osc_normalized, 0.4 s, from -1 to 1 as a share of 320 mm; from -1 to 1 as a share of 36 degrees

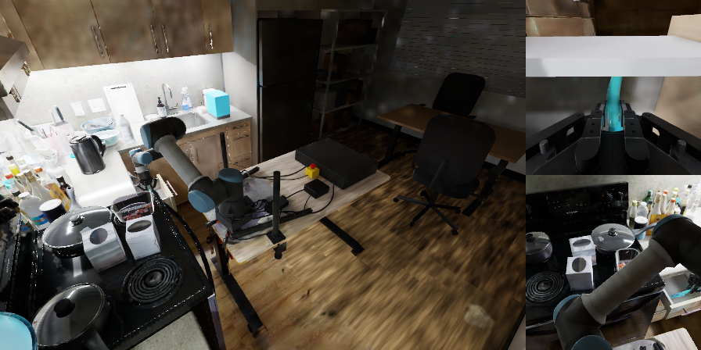R 190 -674 -145, 6 33 -94, -99 16 0, 18. Camera 568 789 885, -58 -58 -56, -71 71 0

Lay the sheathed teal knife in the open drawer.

[0.001, 0.002, 0.002, 0.000, 0.000, 0.000, 1.00]
